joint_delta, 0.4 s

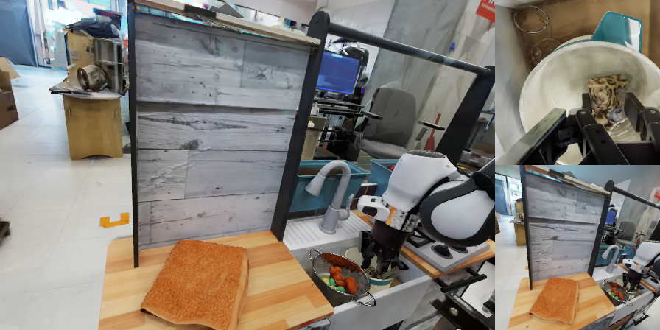R joints -26 72 14 -95 -47 161 -59, 570 -68 56, 0 0 -100, -99 12 0, 39. Camera 261 481 514, 84 -38 -38, -35 -92 15

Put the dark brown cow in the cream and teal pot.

R470396527410513478493500
